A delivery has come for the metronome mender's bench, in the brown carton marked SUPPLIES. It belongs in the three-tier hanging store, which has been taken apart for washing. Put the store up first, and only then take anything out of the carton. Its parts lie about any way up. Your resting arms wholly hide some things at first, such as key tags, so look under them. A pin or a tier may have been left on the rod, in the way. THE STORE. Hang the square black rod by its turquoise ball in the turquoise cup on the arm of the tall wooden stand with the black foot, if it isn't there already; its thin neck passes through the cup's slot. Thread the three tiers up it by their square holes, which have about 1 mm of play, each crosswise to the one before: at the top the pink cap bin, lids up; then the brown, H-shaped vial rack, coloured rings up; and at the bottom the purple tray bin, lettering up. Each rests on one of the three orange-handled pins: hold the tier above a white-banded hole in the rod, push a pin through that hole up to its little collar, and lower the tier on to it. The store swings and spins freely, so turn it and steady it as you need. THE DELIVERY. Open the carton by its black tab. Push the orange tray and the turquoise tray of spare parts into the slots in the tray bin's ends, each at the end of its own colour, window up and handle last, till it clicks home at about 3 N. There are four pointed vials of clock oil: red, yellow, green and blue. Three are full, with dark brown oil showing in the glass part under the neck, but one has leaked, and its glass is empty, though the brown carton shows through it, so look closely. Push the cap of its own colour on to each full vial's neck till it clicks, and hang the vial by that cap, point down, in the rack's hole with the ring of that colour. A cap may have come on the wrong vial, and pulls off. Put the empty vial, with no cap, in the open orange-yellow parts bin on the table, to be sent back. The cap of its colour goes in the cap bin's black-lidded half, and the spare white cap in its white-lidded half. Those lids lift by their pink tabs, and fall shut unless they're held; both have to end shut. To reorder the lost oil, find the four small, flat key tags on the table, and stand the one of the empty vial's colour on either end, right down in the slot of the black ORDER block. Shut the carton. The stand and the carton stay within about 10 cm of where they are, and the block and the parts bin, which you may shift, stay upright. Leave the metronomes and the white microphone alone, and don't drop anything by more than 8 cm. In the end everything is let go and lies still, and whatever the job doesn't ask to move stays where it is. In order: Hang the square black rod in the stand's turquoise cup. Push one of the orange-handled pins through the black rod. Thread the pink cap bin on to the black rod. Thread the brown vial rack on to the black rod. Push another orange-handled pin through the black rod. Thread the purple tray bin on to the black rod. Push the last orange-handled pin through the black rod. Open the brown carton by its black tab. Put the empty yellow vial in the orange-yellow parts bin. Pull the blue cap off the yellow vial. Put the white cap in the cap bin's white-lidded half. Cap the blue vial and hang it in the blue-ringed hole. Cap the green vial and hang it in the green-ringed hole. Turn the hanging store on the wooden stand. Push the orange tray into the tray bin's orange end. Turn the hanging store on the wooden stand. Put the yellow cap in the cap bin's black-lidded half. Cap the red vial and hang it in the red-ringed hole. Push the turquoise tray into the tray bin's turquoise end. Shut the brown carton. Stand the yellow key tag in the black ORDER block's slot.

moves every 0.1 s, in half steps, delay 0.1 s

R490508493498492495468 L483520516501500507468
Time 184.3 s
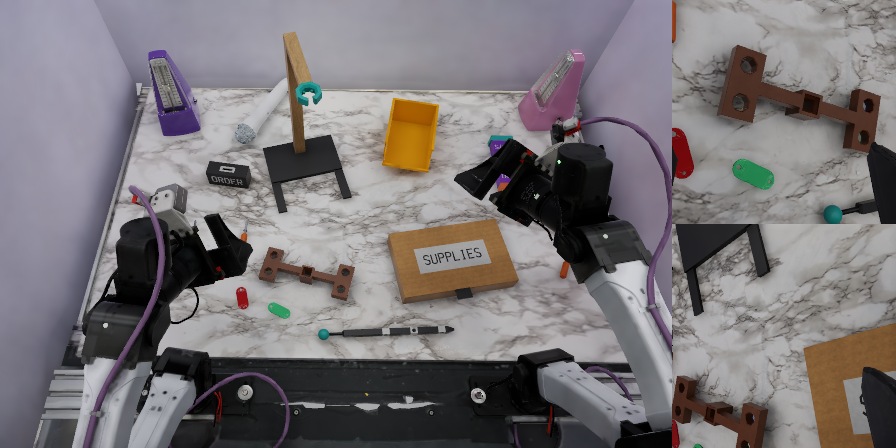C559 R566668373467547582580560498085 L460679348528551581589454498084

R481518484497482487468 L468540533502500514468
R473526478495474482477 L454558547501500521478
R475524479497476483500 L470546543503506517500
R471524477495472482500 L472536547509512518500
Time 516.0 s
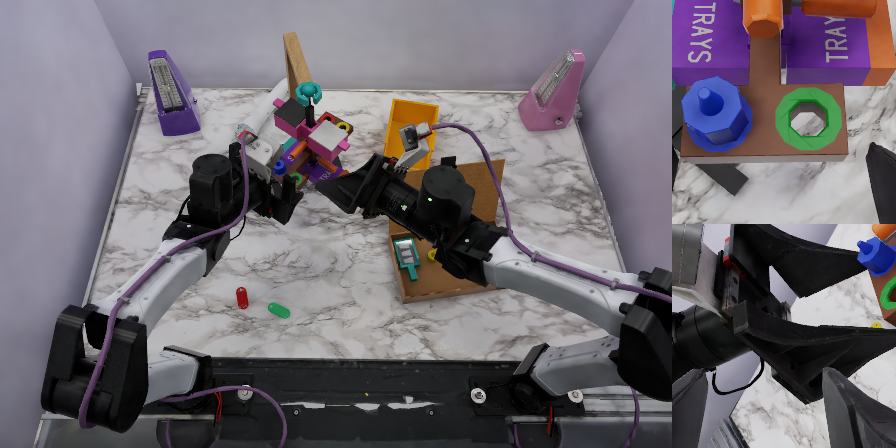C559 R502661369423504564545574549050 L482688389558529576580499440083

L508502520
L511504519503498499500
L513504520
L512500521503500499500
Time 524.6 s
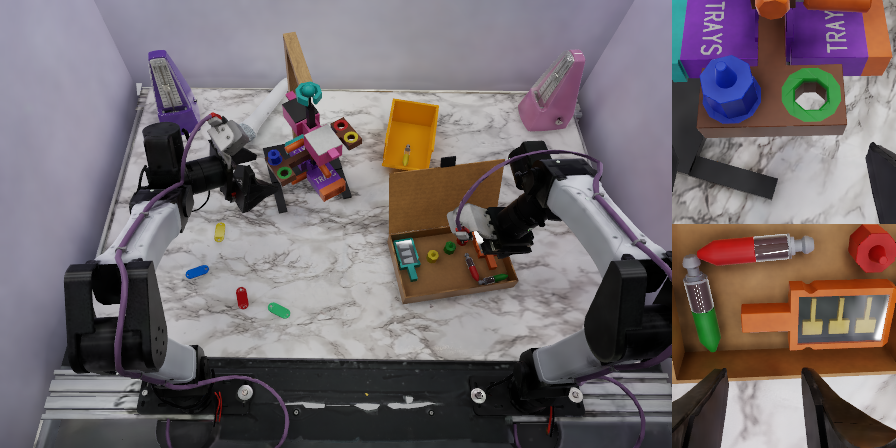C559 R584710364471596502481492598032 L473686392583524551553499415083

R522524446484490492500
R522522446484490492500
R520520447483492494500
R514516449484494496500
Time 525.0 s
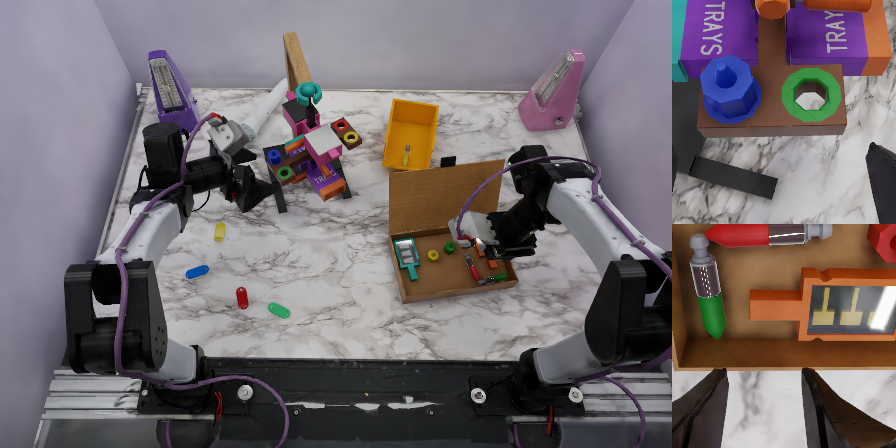C559 R587712363475597501477493597032 L473686392583524551553499415083

R510514449483496498500
R507514450484498501500
R504514451484498501500
R504514451481498502500
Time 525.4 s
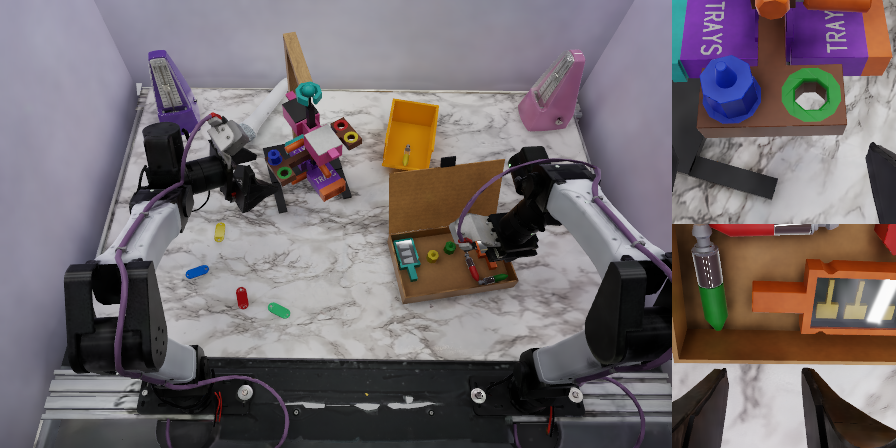C559 R588712362477597501476493597032 L473686392583524551553499415083

R504512451481500502500
R503510454483500503500
R501506462486500502500
R498502472490500502500
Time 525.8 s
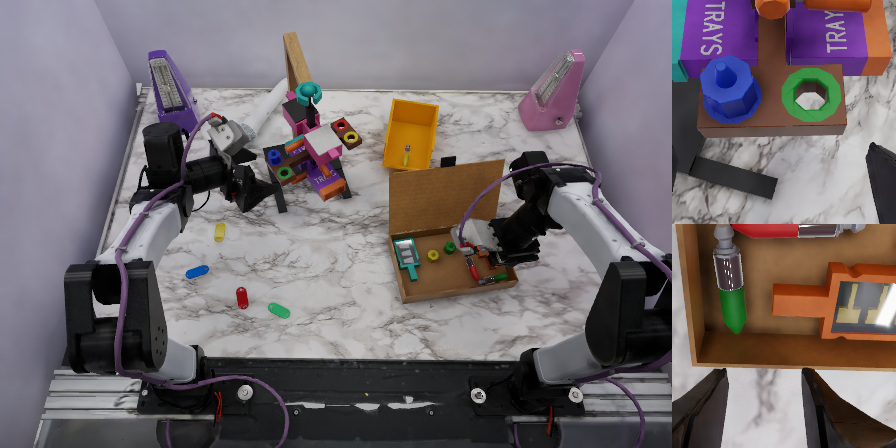C559 R588714359477597498475496597032 L473686392583524551553499415083

R496500485495500502500
R496500491
R496500498
R496500500
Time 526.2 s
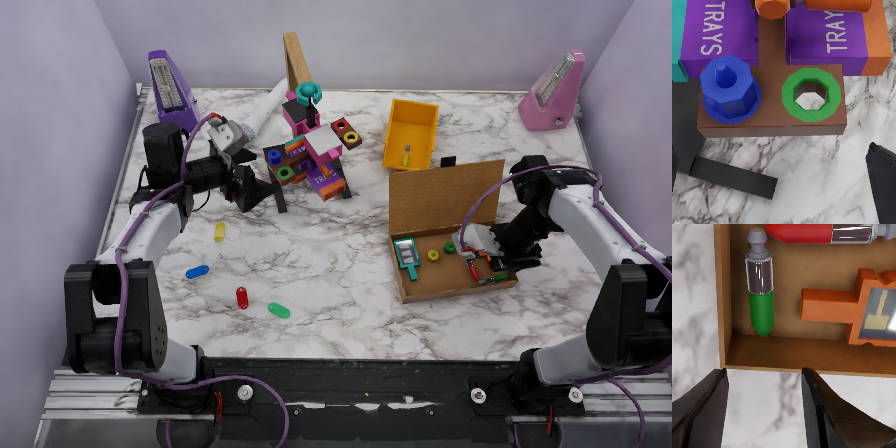C559 R589714357477597495475500597032 L473686392583524551553499415083

R496500503
hold
hold
hold
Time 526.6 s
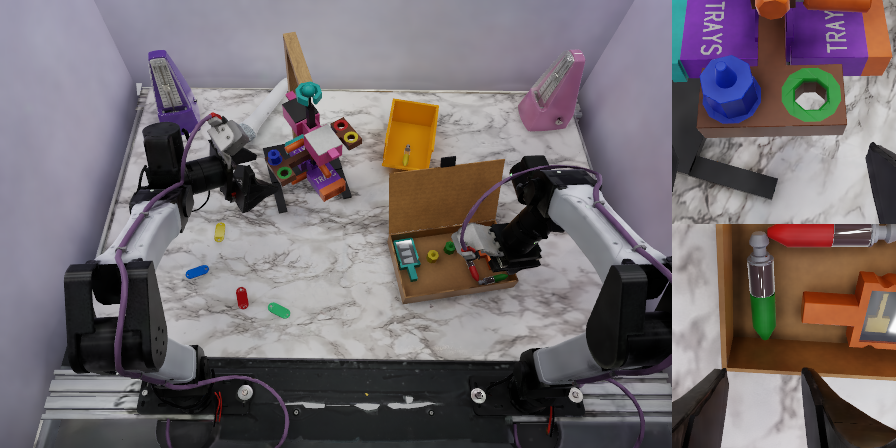C559 R588714356477597494475500597032 L473686392583524551553499415083

hold
R497506501487498498490
R498512499475496496490
R499518497471498495493
R502518501474498494500
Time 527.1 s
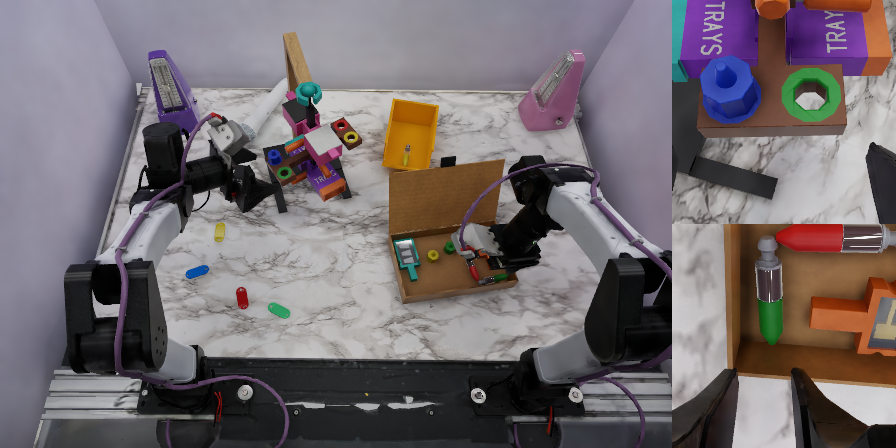C559 R588715356477597489475505597023 L473686392583524551553499415083

R503514499480498495500
R504510500483498494500
R505508503487500496500
R505504503491500496500
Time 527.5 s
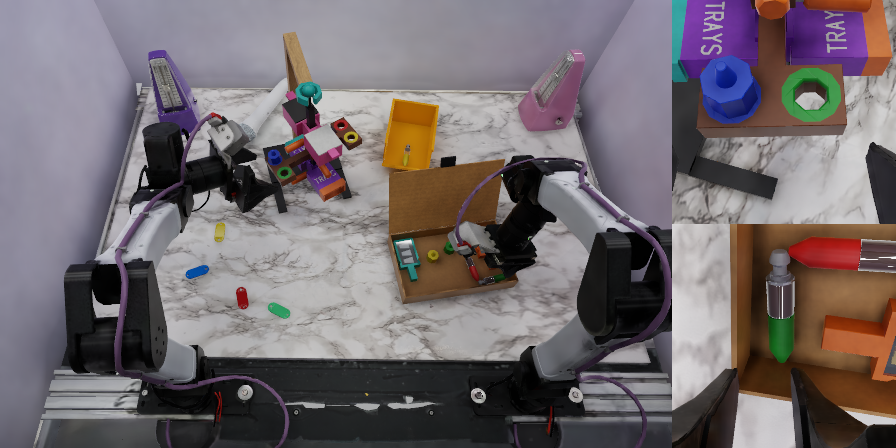C559 R588718355477595479475515596022 L473686392583524551553499415083

R504500504494500495500
R504498504496500496500
R504498504
R504498504
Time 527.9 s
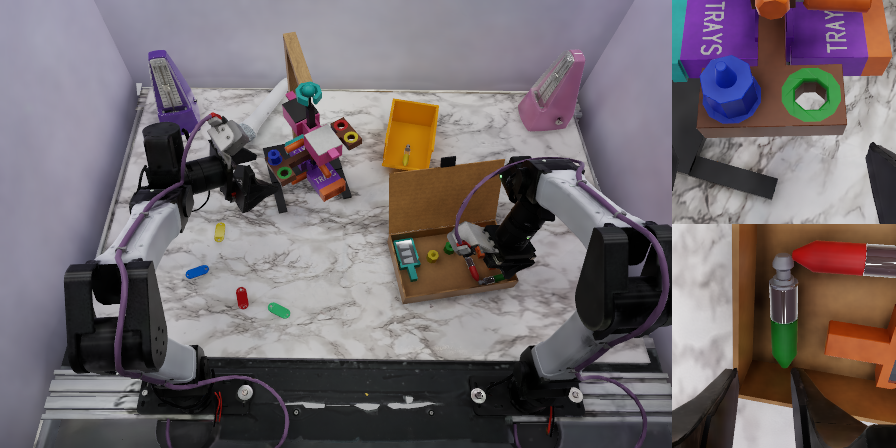C559 R588719355478595478475517595022 L473686392583524551553499415083

R504498504
R505498503
R504500500
hold
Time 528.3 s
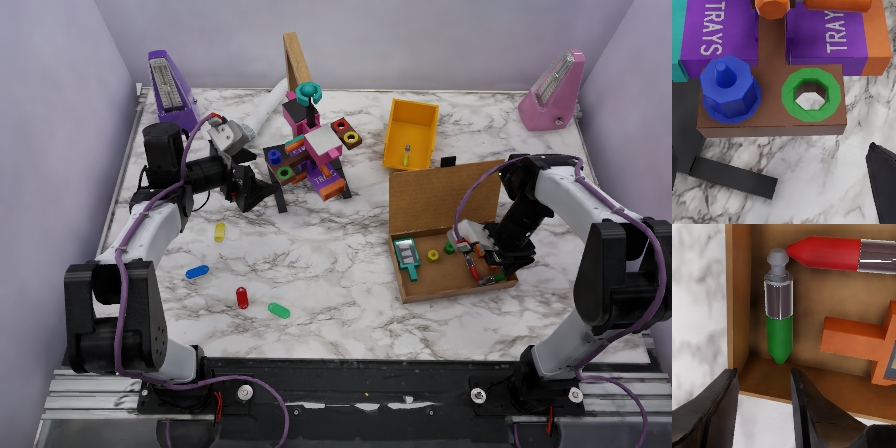C559 R588718356478595476475518595022 L473686392583524551553499415083

hold
hold
R499518497
R499532497
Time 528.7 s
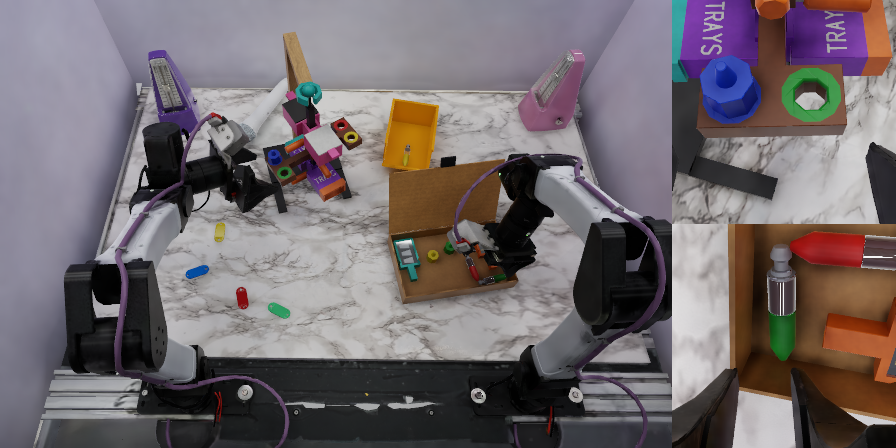C559 R589718356479595476475519595022 L473686392583524551553499415083

R500542496
R500548496
R501542498
R500536504
